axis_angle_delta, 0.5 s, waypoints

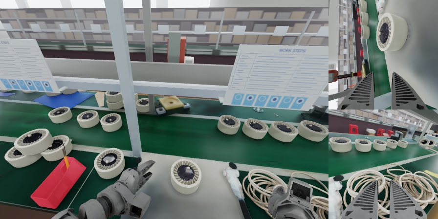R 117 -430 137, 56 -65 -51, -64 -73 23, 31. L 231 79 110, 77 -44 -46, -40 23 -89, 49. Base. Camera -115 24 648, 84 -1 -55, 0 -100 1

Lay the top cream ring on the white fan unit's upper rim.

right position: 0.1 -0.2 0.1; rotation: 0.72 -0.46 -0.52 0.9; gripper: 3.2
left position: -0.2 0.1 -0.1; rotation: -0.26 0.93 -0.26 0.2; gripper: 5.0
base: 0.0 0.0 0.0
